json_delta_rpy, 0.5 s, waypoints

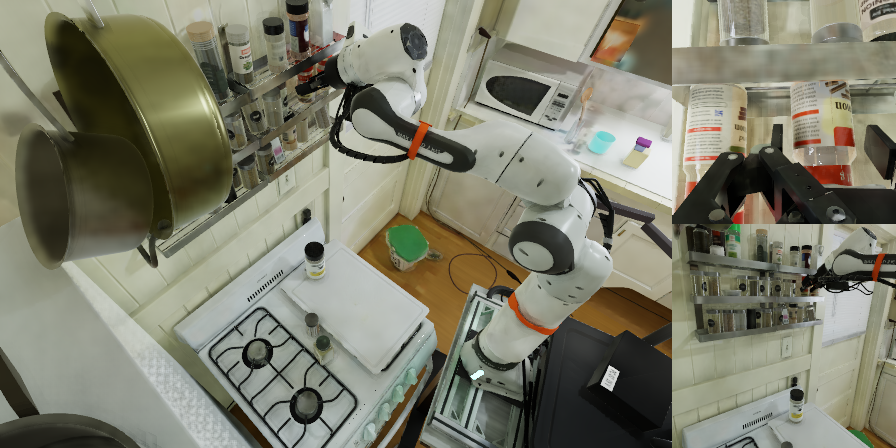R 713 -140 686, 82 -16 -55, 20 98 1, 62. Camera 228 571 1165, 31 -55 -77, -87 -49 0

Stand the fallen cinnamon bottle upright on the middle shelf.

{"arm": {"position": {"x": -68.0, "y": 14.3, "z": 7.6}, "rotation": {"roll": -0.4, "pitch": -0.4, "yaw": 0.0}}}
